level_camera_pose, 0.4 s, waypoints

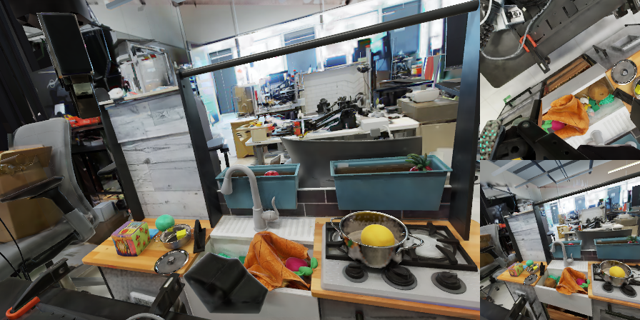R -208 3 315, -4 100 0, -60 -2 80, 89. Camera 435, -6 29 95, 98 18 0
R448501329496600500440498580089

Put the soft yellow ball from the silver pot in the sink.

R487520341506600501460502592089
